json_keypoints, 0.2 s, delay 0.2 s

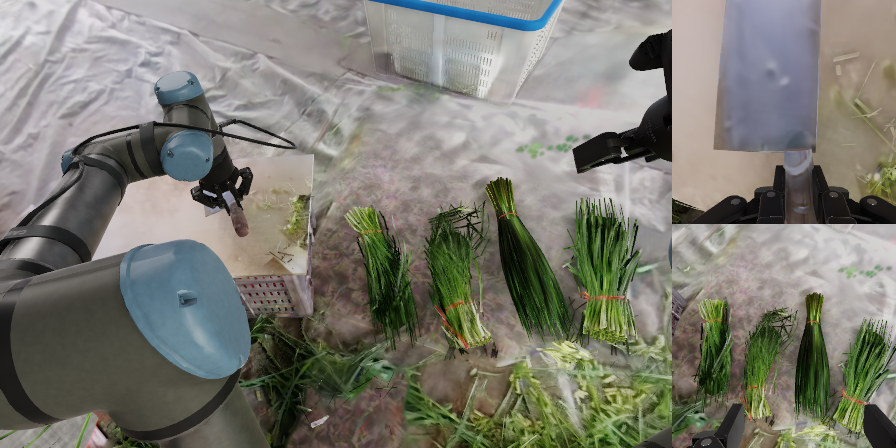R 383 -364 604, 48 -1 -88, -1 -100 1, 88. L 634 252 352, -1 0 -100, 31 -95 0, 22. Camera 16 8 1046, 60 2 -80, -11 -99 -11
{"right": {"points": [325.0, -362.3, 708.9, 383.1, -310.1, 603.1, 382.0, -417.7, 604.2]}, "left": {"points": [634.4, 252.0, 472.0, 640.0, 232.2, 351.9, 627.1, 272.0, 352.1]}}

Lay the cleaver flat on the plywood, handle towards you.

{"left": {"points": [611.8, 144.9, 467.6, 610.5, 134.9, 347.6, 610.6, 155.3, 347.7]}}
